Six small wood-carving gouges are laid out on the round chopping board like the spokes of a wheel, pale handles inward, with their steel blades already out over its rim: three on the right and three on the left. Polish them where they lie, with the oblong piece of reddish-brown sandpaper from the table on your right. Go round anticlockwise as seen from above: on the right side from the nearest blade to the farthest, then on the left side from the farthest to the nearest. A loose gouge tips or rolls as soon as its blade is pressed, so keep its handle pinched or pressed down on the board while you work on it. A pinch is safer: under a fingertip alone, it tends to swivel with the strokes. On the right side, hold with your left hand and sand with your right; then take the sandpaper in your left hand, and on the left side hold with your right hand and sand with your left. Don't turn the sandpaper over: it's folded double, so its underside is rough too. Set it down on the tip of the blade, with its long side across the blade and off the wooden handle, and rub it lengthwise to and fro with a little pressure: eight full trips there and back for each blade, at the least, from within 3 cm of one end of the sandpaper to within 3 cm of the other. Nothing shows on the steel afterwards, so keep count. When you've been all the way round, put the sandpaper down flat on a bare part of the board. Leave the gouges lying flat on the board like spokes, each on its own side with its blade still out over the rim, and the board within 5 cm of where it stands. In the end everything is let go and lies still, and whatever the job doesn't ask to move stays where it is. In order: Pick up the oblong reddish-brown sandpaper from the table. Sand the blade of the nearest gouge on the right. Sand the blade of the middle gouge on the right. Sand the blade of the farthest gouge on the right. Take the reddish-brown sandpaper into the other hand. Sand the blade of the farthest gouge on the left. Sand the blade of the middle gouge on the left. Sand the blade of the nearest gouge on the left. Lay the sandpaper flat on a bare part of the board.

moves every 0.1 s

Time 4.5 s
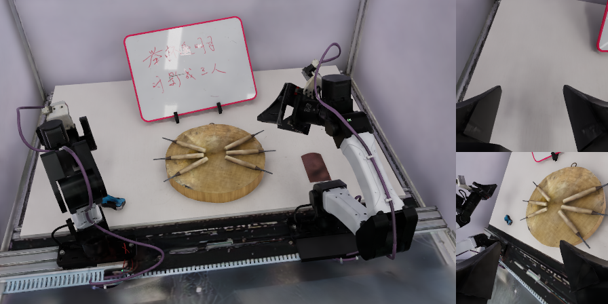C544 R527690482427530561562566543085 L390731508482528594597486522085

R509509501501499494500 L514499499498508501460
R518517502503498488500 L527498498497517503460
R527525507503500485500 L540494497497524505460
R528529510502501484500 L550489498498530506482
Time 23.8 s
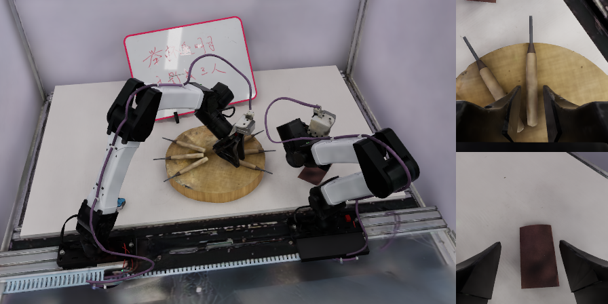C544 R569742508550539577582505443084 L512748493568564463455496411028

R501525494497498499500
R502521493497498499500
R502518492497498500500
R502519491495498499500
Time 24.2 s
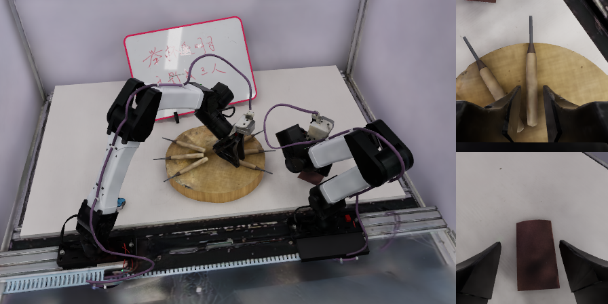C544 R569747507551540576582503443084 L512748493568564463455496411028

R503519490494498498500
R502520491495498498500
R502520491495498499500
R502518492496498499500
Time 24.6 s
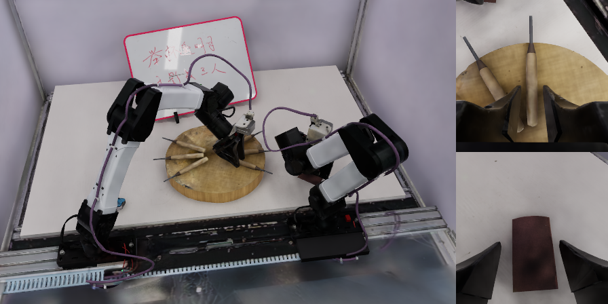C544 R569750506552541575582500443084 L512748493568564463455496411028

R501515493497498500500
R500514494498498500500
R501513493497498500500
R501511492497498500500
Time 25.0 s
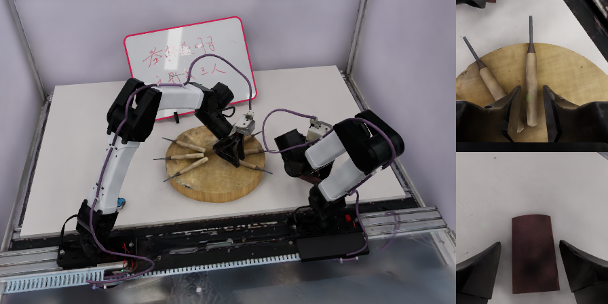C544 R569752507551541575582500443084 L512748493568564463455496411028

R501509492497498500500
R502509492497498500500
R502509492497498500500
R501508493498498500500
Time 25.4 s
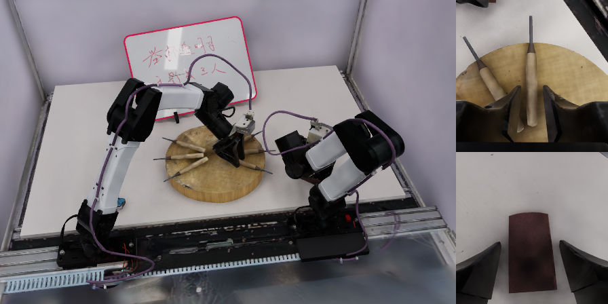C544 R570753505551542575583499444084 L512748493567564463455496411028

R499505497
R498503499
hold
hold
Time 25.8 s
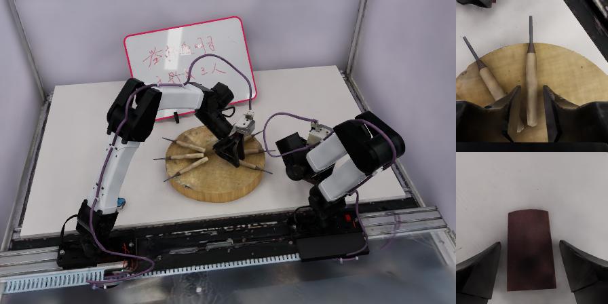C544 R569754505550543575583500445084 L512748493567564463455496411028

hold
hold
hold
R501505498
R502509497501501499500
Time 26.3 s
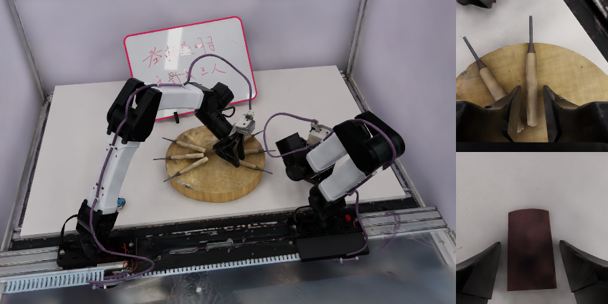C544 R569755505550543575583500445084 L512748493567564463455496411028

R502509497
R502504499
R502504497
R502504497
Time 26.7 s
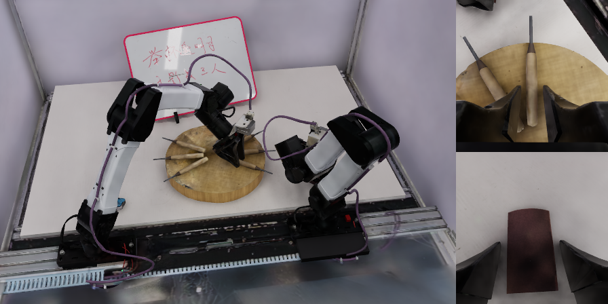C544 R569755505551540576583500444084 L512748493567564463455496411028

R502505497
R502505497498501500462
R502505497498501500462
R501504497498500501473
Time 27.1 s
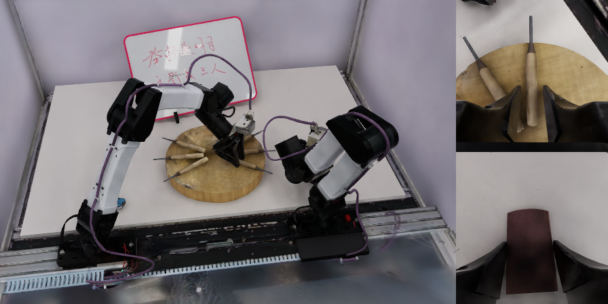C544 R570755505551540576583500444066 L512748493567564463455496411028

R501504497498500501481
R501504497498500501481
R500504497498500501481
R502499494494499499490
R503494492490499497490
R504485492490499497490
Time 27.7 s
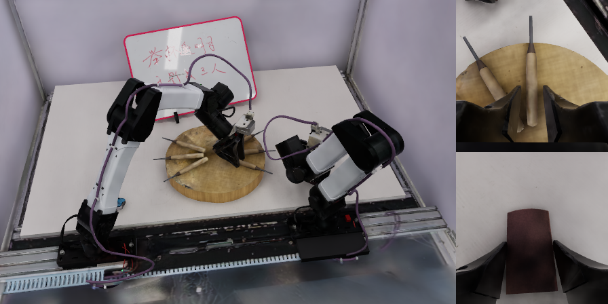C544 R570755503550543575584499445066 L512748493567564463455496411028

R505477494492500495490
R504467497494500496490
R503459500496499497490
R500454502498496501490
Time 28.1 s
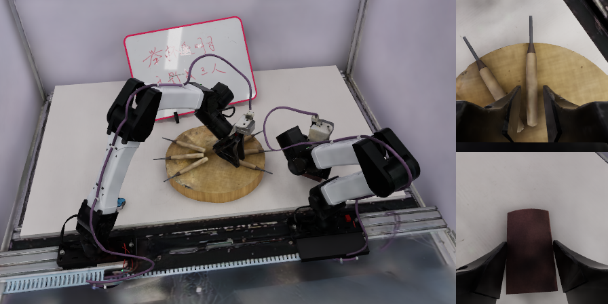C544 R569748502548548574585497447066 L512748493567564463455496411028

R499452501498492504490
R497453497499492506490
R494452494501492508490
R492455489503495506490
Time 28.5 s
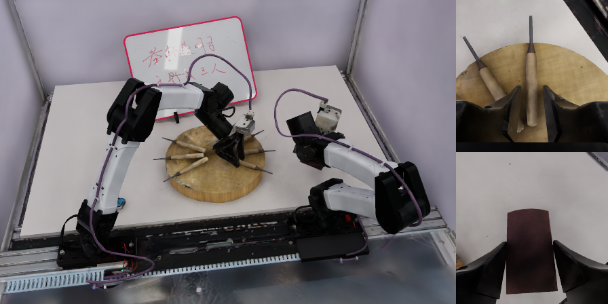C544 R567734501537550578588508453066 L512748493567564463455496411028

R493459485504498505490
R488466481505498506490
R485470481507498507490
R483473481509499509490
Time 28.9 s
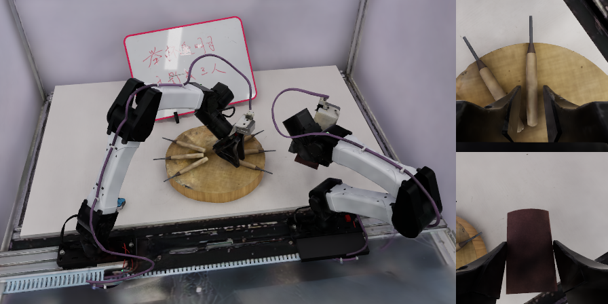C544 R560729495524554581591515463066 L512748493567564463455496411028

R483475483510500510490
R481476485510500511490
R480476487511500512490
R478478488510499512490
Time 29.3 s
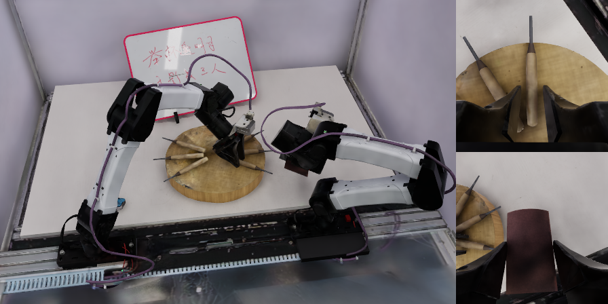C544 R550727486509556583593525473066 L512748493567564463455496411028

R478478490510499512490
R483477495510501511490
R486479498510501509490
R488482500509500507490
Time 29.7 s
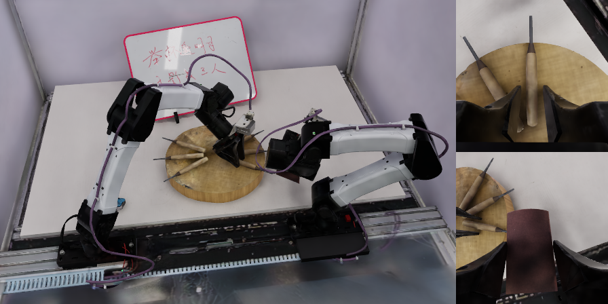C544 R544727481501556583592531477066 L512748493567564463455496411028

R488484501508498504490
R489484502508498503490
R489484503507497502490
R489484503507497502490
